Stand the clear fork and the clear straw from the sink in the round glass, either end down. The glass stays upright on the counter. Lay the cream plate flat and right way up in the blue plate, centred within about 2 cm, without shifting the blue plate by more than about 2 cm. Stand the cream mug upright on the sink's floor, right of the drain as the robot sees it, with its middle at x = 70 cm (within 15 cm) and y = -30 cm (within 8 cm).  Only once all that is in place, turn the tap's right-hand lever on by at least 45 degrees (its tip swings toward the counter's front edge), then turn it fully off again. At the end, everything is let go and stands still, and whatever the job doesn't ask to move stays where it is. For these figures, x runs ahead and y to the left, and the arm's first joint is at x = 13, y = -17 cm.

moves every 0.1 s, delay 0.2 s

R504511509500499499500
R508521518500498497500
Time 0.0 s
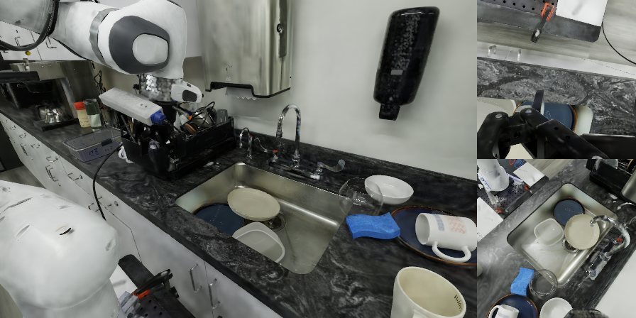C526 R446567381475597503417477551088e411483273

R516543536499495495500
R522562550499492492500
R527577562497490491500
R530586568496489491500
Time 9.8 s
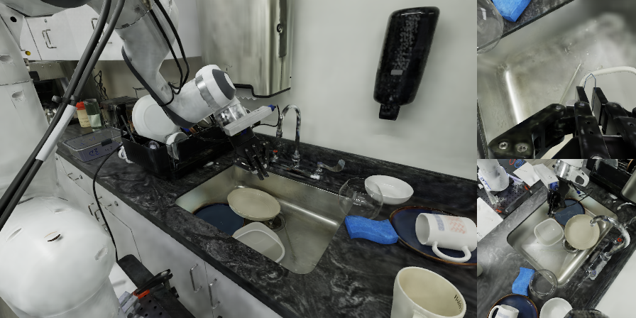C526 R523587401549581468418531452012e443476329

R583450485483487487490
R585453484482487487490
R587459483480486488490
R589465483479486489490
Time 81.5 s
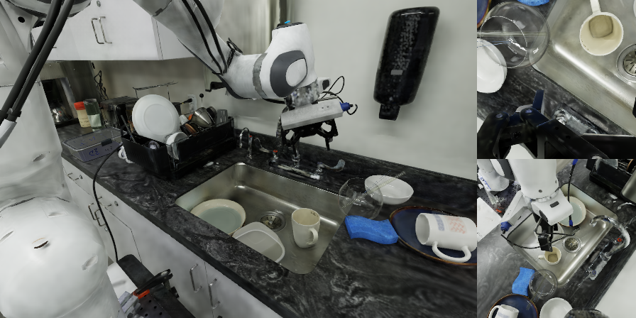C526 R553577407527595513405525517088e450477326

hold
hold
hold
hold
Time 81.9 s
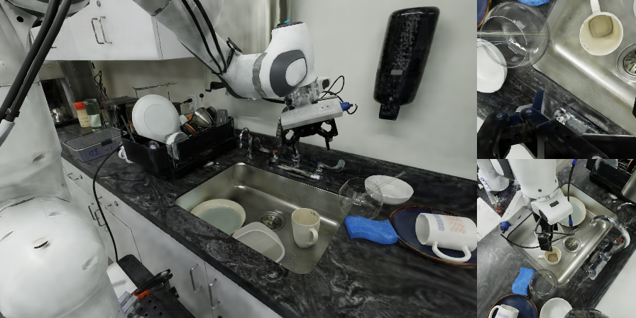C526 R552577407527595513405525517088e450477325

hold
hold
hold
hold
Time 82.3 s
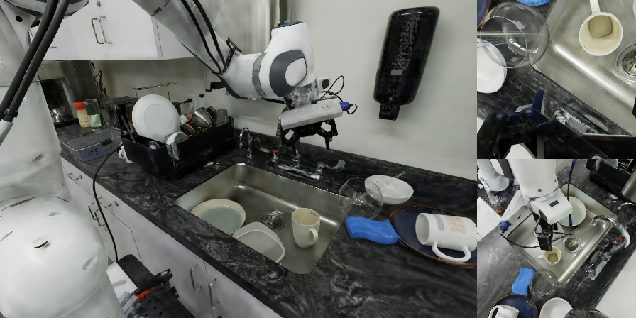C526 R552577407527595513405525517088e450477325

done
